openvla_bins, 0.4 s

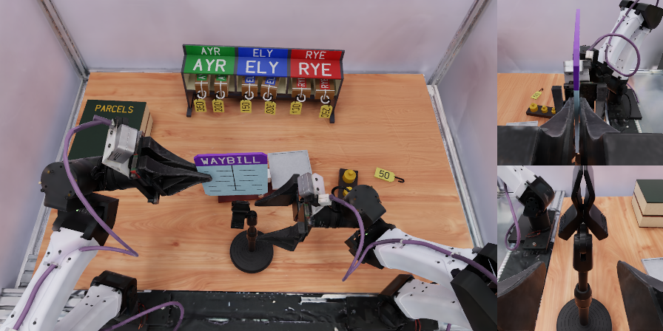R 28 111 804, -100 -3 -7, -1 -85 52, 73. L -76 13 636, 98 -11 -17, 1 87 -49, 4. Camera 965, 0 -50 -86

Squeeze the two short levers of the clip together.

128 128 127 128 128 128 207 127 131 133 127 128 128 0
